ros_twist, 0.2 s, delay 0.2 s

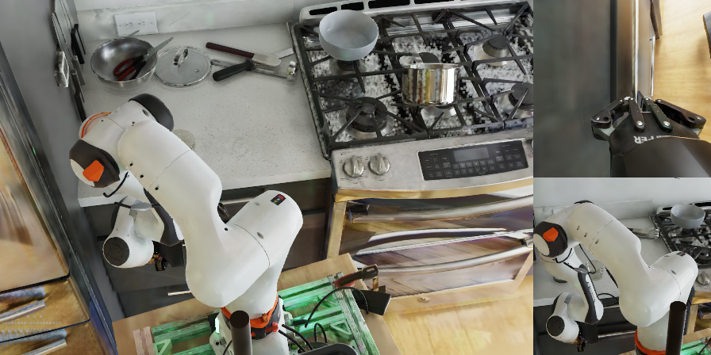R 439 116 -233, 46 -38 -80, -83 13 -54, 14. Camera -626 161 1381, 59 -19 -78, -30 -95 0

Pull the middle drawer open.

twist: {linear: {x: -0.131, y: 0.022, z: 0.001}, angular: {x: 0.06, y: 0.39, z: 0.01}}
gripper: {position: 0.000}
